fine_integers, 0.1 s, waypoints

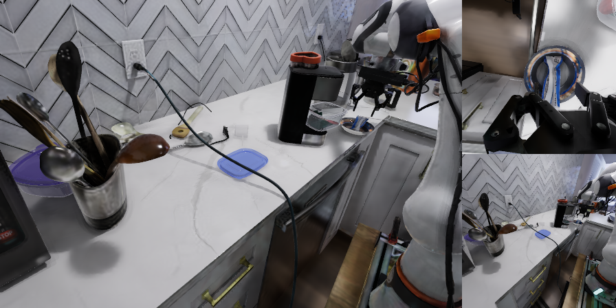R 589 285 84, -4 4 -100, -7 100 5, 64. Camera -510 156 469, 70 47 -53, 59 -81 6
58909,28510,8439,1031,-31041,-704,6360

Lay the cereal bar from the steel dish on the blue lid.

59823,29111,8765,484,-30835,-771,6361
